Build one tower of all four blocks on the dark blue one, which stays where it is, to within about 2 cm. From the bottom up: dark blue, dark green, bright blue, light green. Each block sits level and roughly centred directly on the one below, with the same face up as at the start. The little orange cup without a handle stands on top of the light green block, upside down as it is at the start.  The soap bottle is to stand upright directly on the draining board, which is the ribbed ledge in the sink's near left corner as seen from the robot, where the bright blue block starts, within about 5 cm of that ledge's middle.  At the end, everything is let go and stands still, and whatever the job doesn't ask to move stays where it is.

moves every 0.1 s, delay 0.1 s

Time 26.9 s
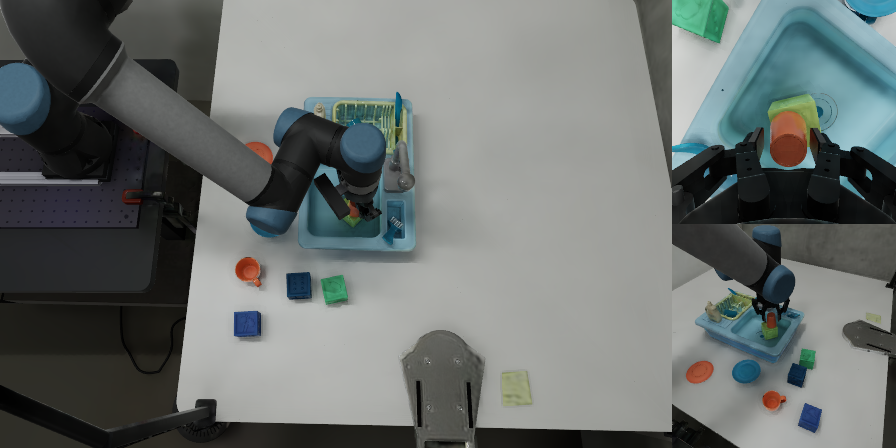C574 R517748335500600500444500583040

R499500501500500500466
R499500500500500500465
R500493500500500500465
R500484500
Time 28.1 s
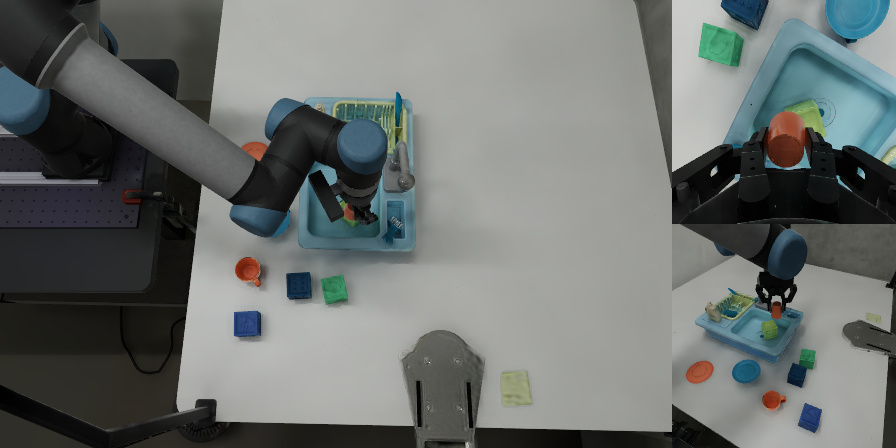C574 R515731328499600500452499588035

R501495499
R501496499
R501497500
hold
hold
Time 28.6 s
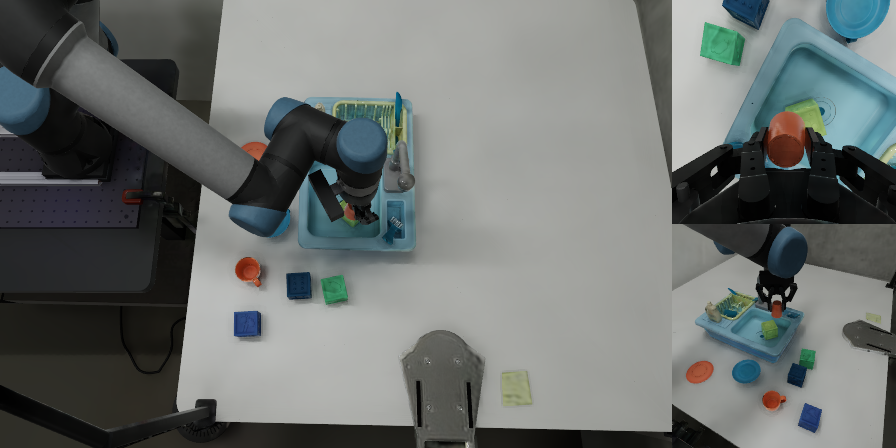C574 R515730328500600500452500588035

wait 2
R500508479500504500490
R498529428500513500490
R487557366500523500490
R487547396500518500490
R472555387500520501490
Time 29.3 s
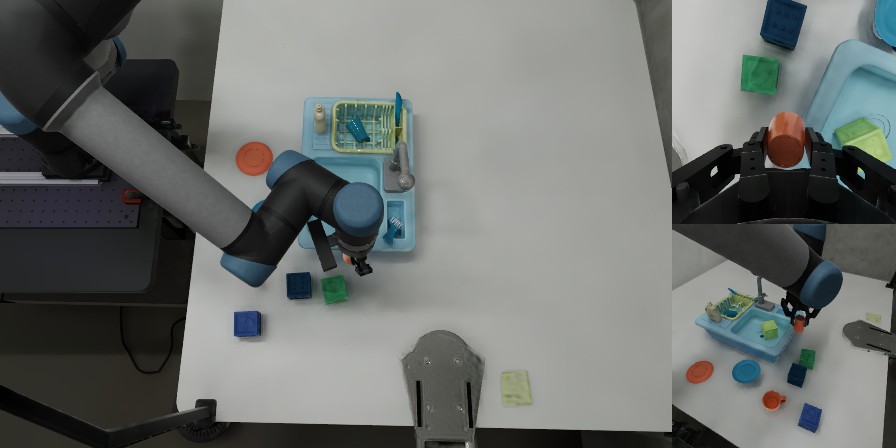C574 R513741299501600500468500595035

R460558387500521501490
R464551403500518501490
R474532447500510500490
R490514483500503500490
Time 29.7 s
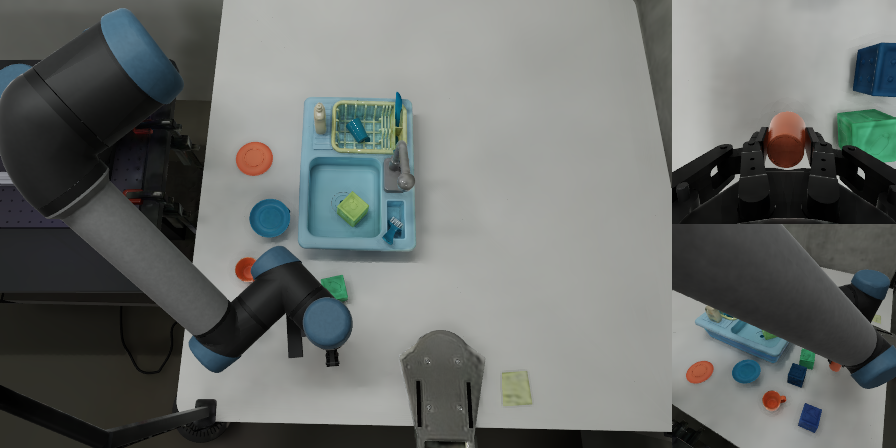C574 R503758263500600500490500599035

R491512487
R499505500
R499504501
R499504501
R498505501
R499504501
